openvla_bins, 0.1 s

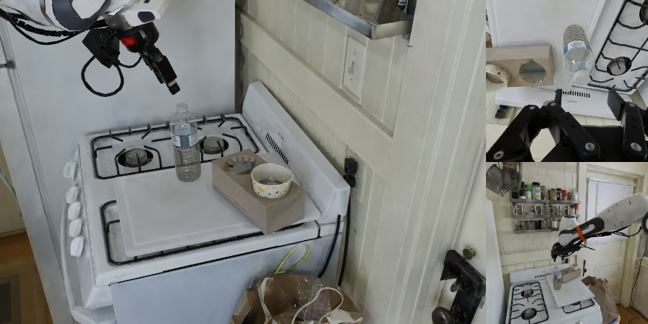R -165 -173 1134, 36 65 67, -49 -48 73, 62. Camera 779, 1 -84 -55

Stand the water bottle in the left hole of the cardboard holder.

127 128 128 128 128 128 181
